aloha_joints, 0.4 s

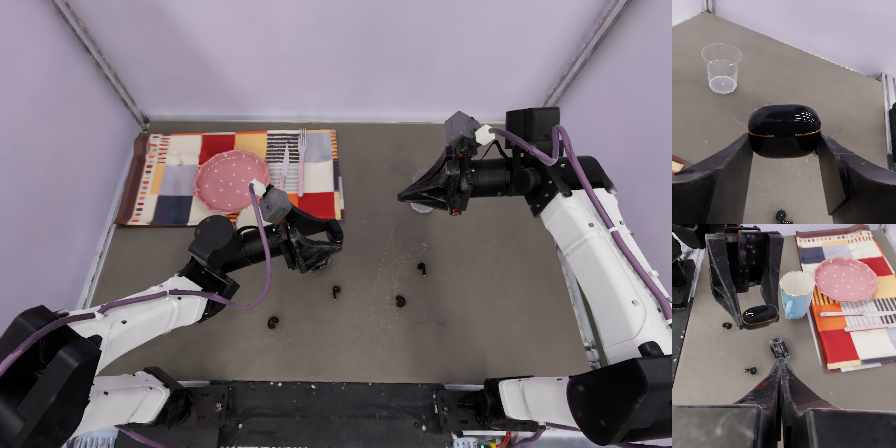R joints 5 87 82 -46 -76 -50, 314 -118 309, 6 98 -18, 100 -6 -3, 0. L joints -31 84 33 54 39 -16, 282 6 216, 34 -94 2, -91 -33 25, 54. Camera 12 -10 801, 45 1 -89, 1 -100 0
[-0.540, 1.464, 0.570, 0.937, 0.687, -0.276, 0.61, 0.092, 1.513, 1.432, -0.811, -1.321, -0.870, 0.00]

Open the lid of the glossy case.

[-0.499, 1.600, 0.690, 1.311, 0.915, -0.335, 0.39, 0.213, 1.581, 1.512, -0.895, -1.362, -0.970, 0.00]
